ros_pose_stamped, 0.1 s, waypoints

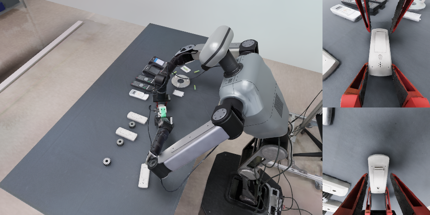R 408 -41 47, 0 0 -100, -87 -49 0, 44. L 370 27 12, 38 -66 -65, -87 -49 0, 48. Camera 25 835 1167, 26 -59 -76, -91 -40 0
right_pose: {position: {x: 0.4080, y: -0.0412, z: 0.0468}, orientation: {x: -0.864, y: 0.504, z: 0.001, w: 0.002}}
right_gripper: {position: 0.0442}
left_pose: {position: {x: 0.3701, y: 0.0269, z: 0.0121}, orientation: {x: 0.783, y: -0.459, z: 0.363, w: 0.211}}
left_gripper: {position: 0.0485}

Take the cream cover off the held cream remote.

right_pose: {position: {x: 0.4083, y: -0.0397, z: 0.0380}, orientation: {x: -0.863, y: 0.504, z: -0.001, w: 0.000}}
right_gripper: {position: 0.0448}
left_pose: {position: {x: 0.3706, y: 0.0262, z: 0.0122}, orientation: {x: 0.783, y: -0.460, z: 0.362, w: 0.210}}
left_gripper: {position: 0.0050}
